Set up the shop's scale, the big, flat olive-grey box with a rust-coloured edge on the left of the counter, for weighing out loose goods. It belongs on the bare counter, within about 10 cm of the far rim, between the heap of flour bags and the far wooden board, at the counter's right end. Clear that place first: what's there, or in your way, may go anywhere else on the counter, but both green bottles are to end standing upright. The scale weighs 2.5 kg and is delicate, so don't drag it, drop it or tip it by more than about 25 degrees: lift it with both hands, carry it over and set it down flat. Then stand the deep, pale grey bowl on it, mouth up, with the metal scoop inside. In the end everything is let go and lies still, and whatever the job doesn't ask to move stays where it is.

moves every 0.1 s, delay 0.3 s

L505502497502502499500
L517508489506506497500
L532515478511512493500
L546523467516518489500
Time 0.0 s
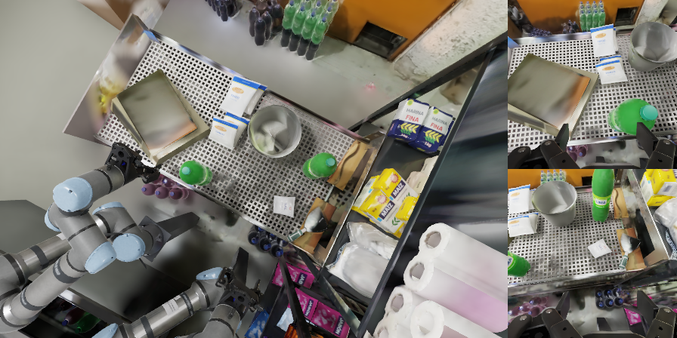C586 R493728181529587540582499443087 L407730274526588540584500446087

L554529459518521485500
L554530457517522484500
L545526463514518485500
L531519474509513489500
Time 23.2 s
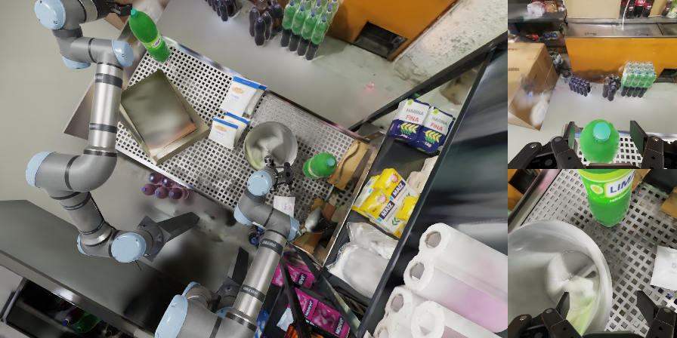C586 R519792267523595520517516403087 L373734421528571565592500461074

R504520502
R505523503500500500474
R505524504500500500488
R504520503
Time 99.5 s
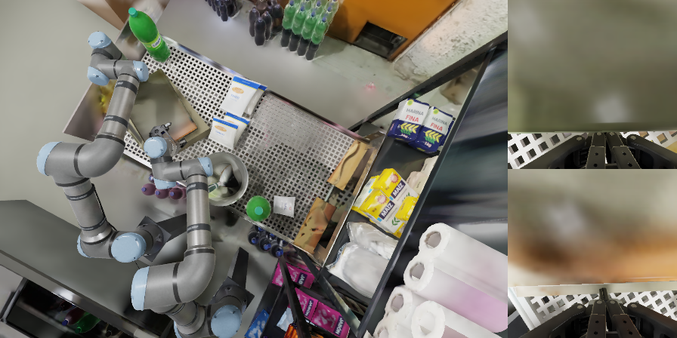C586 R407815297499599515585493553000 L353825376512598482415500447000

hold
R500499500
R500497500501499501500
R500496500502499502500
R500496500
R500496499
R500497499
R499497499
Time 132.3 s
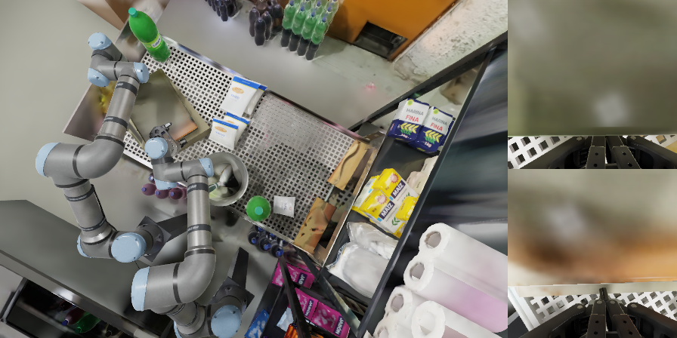C586 R407815297498599516585493553000 L353824376511598483416500446000

R498505501 L504504498
R498505501 L504505498
R500500500 L500500500500500500500
hold
L499495500
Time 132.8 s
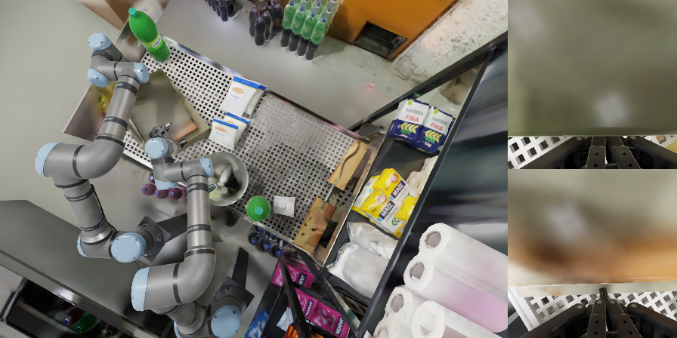C586 R407815297498599516584493553000 L353824376511598484416500446000

L499490500
R500505500 L499490500
R502518498502500501500 L499491500
R504534494505500503500 L500494500
R506548490506500504500 L500497500
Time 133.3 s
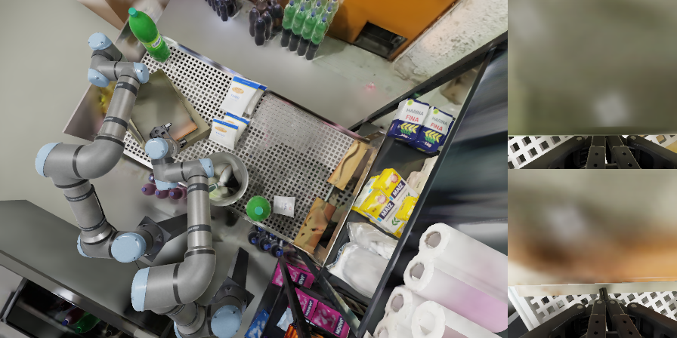C586 R407815297498599516584493553000 L353824376511598484416500446000

R500500500500500500500
R500500500
R499491501
R499491501
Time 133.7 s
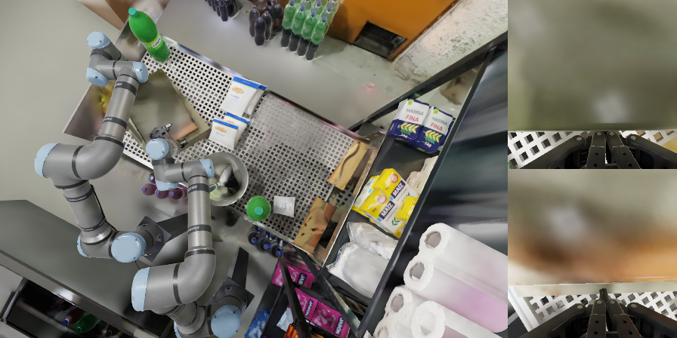C586 R407817297497598517585493553000 L353822376511598484416500446000

R499495500
R499497500
hold
hold
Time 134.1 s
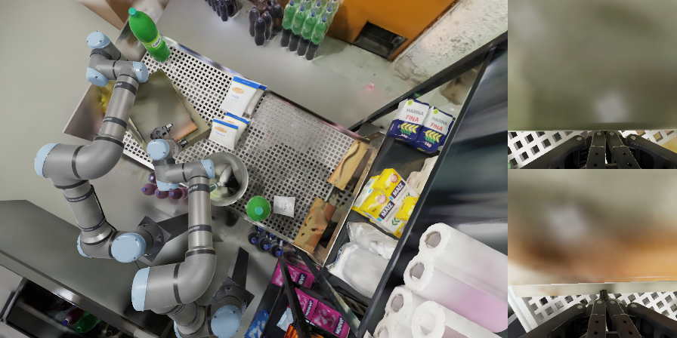C586 R407816297497599517584493553000 L353822376511598484416500446000

hold
hold
hold
R501501499 L499500501
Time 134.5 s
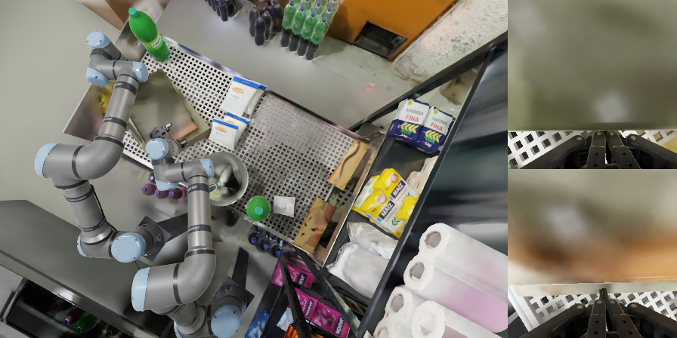C586 R407815297498599517584493553000 L353822376511598484416500446000

R501501498
R502501497
R502501497 L499500502
R503501497 L499501502
R503500497 L498501502
R503500497 L498503501
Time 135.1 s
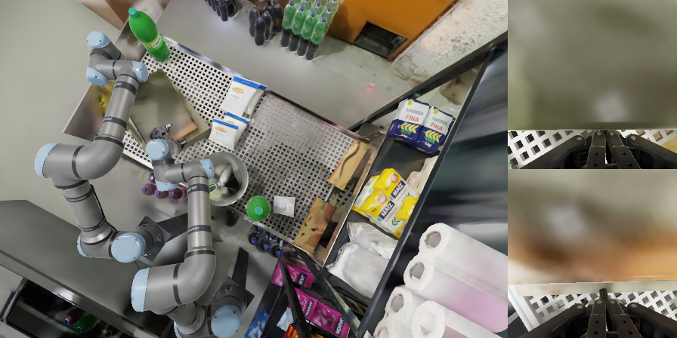C586 R407815296498599517584493553000 L353822376511598483416500446000

R503500496 L498503500
R502500496 L498502500
R502500496 L499502500
R502500497
